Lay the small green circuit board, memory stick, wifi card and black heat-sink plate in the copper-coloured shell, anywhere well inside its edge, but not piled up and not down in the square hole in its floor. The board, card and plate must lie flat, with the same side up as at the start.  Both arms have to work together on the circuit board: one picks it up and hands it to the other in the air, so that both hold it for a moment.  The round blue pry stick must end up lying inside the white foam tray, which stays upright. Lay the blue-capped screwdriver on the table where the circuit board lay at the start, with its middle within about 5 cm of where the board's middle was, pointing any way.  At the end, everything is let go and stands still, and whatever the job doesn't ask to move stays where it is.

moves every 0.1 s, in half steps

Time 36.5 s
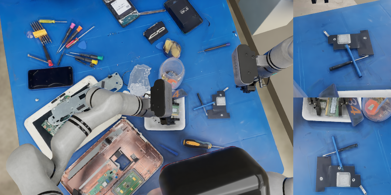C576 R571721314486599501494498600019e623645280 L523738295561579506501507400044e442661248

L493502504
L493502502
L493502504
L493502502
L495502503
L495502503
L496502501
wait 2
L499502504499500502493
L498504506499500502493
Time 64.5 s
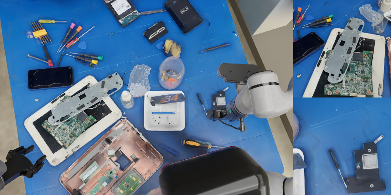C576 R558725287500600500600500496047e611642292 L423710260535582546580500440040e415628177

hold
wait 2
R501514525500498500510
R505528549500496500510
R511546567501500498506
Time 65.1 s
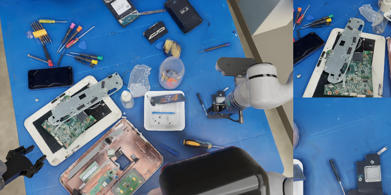C576 R559730294500600500600500498056e611643291 L423710260535582546580500440040e415628177

R511560574500500500500
R505552543
R501542511
R497526497
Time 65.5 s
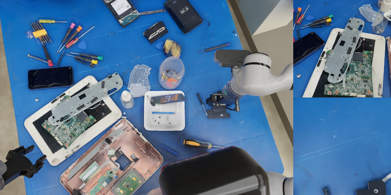C576 R560739302500600500600500498057e610646290 L423710260535582546580500440040e415628177

R499512498
R498504499500498500493
R500502500501498498493
R498500499500500500489
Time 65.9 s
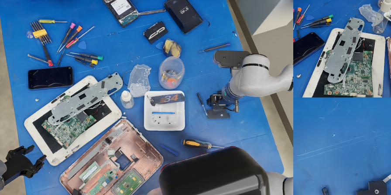C576 R560740302500600500600500499050e610647290 L423710260535582546580500440040e415628177

R498500499500500500492
hold
hold
hold
hold
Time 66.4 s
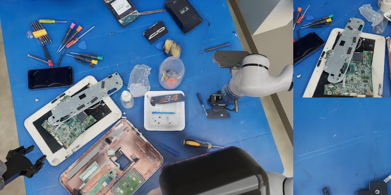C576 R560740302500600500600500499045e610647290 L423710260535582546580500440040e415628177

R500502500500500500486
R500502500500500500486
R500500500500500500487
R500500500500500500488
R500500500500500500488
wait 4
R500478500
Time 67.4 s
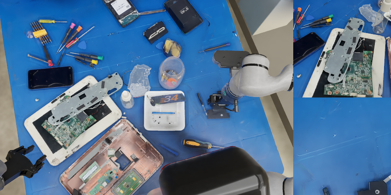C576 R560739301500600500600500499044e610646291 L423710260535582546580500440040e415628177

R502454501
R474438491500490500490
R447436475500482500490
R410458459502472501490
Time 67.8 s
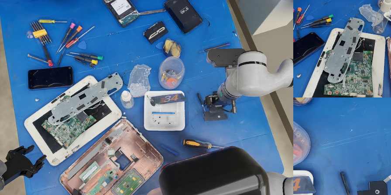C576 R552729298500600500600500506044e604642295 L423710260535582546580500440040e415628177

R398482449502466501490
R387490442499462502490
R389490445500466500490e378524506
R389494443500466500490e375522495
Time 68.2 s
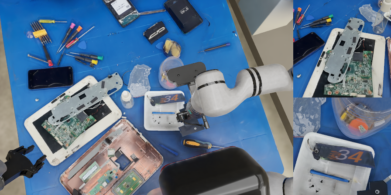C576 R530727287500600500595500530044e581645298 L423710260535582546580500440040e415628177

R388496438500464500490
R390500441500464500490
R390502439500466500490
R391508437500466500490
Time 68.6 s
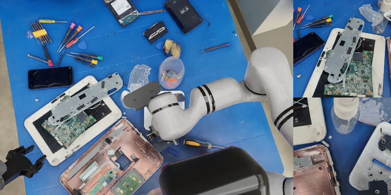C576 R507727275500600500585499552044e557646293 L423710260535582546580500440040e415628177

R389510436499464502490
R411522447500472500490
R431532456500478500490
R466534474500488500490
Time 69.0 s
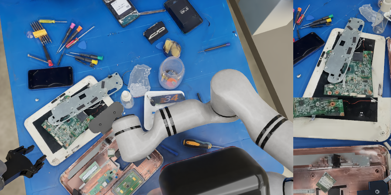C576 R491733266500600500574500567044e540645283 L423710260535582546580500440040e415628177

R487532488e484492489
R500522500e491482502
R497506503
R499500504500500500514
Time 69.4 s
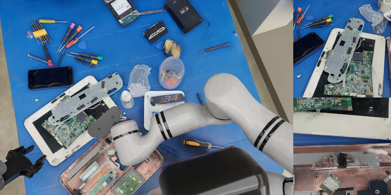C576 R490737265500600500573500568045e538644282 L423710260535582546580500440040e415628177

R499498502500500500512
R498498499500500500508
R498498499
hold
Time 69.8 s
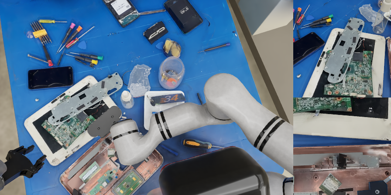C576 R490737265500600500573500568054e539643282 L423710260535582546580500440040e415628177

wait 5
R503472503
R505446504
R548444523498500508500
R591454539496500514500
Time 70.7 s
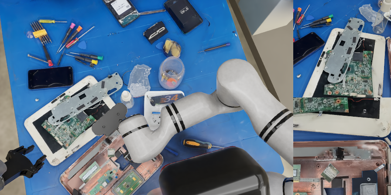C576 R496727266496600498572504569054e547640289 L423710260535582546580500440040e415628177

R619468559497502512500e648486586
R620476560496502514500e663486563
R623480557496504515500
R626480555496504515500
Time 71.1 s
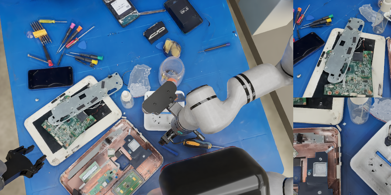C576 R520722276485599495570514570054e580638300 L423710260535582546580500440040e415628177

R624480555496504514500
R624480555496504514500
R599486542497506510500e643476448
R573492528496508505500e594484451
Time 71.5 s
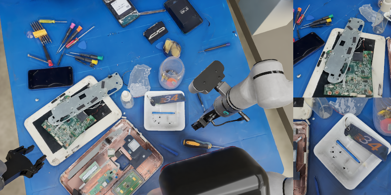C576 R541718285476597492568522570054e612632294 L423710260535582546580500440040e415628177

R533496509
R514500504
hold
hold
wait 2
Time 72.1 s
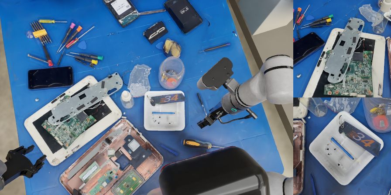C576 R544718286476597492569523568054e615632292 L423710260535582546580500440040e415628177

R488506507503514497460
R475512516504528493460
R454520525508544488460
R441528534511560482477
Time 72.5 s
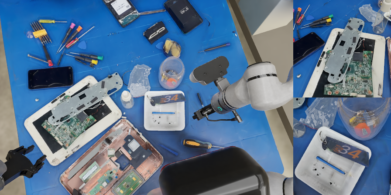C576 R539721291482598502589515544003e605636296 L423710260535582546580500440040e415628177

R429528532511560482493
R429530530511562482500
R447532521508548486500
R460534510505534489500e416538487
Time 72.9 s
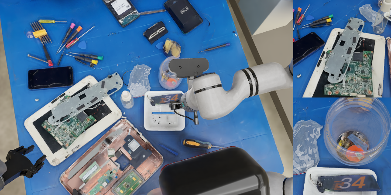C576 R527727298497599513600502504000e581643299 L423710260535582546580500440040e415628177

R479542509502518492500e455538483
R485548500
R498544499
R501538498
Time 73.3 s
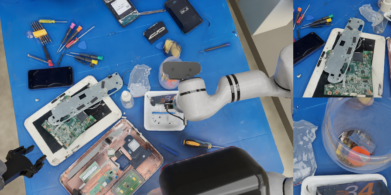C576 R525735299500599514600500499000e576649297 L423710260535582546580500440040e415628177

R500526500
R500516500
R498506506
R499502510
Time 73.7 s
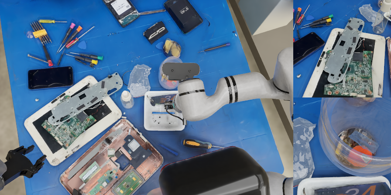C576 R525739300500599514600500499000e576650296 L423710260535582546580500440040e415628177

R499500512
R501500513
R501500513
R500500515
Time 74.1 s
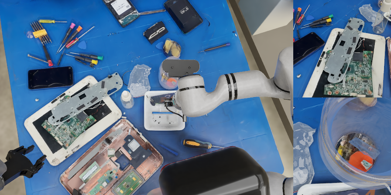C576 R525739302500599513600500500000e576650296 L423710260535582546580500440040e415628177

R499500510
R499500504
R498484491
R498470483
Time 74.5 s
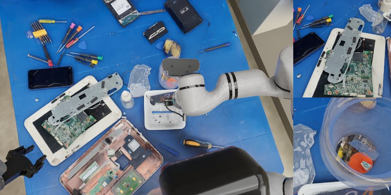C576 R525737301500599513600500499000e577649297 L423710260535582546580500440040e415628177

R509440475501494502514
R519416470501490502507
R555424465502464509530
R584440459503438518525e648476491
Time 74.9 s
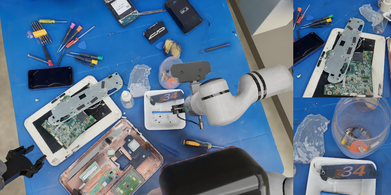C576 R531722293490599513597507522022e586643299 L423710260535582546580500440040e415628177

R585462471501454513529e638482480
R561476483498472508515
R529488493499486504508
R513498499
